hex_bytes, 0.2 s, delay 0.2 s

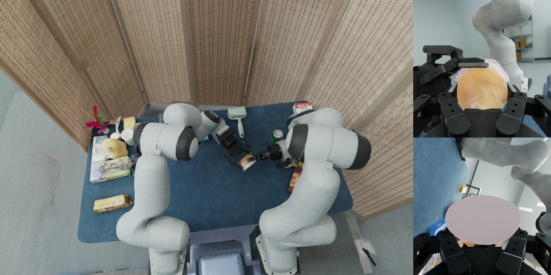R 168 1049 476, -96 5 -28, 4 -95 -32, 62. L 165 1051 471, 61 3 -79, -78 17 -60, 62. Camera 1253, -2 87 50, 100 3 0

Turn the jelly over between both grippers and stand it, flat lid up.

8028007FB7FF7F8802BE67FF7FE804800800800AA5
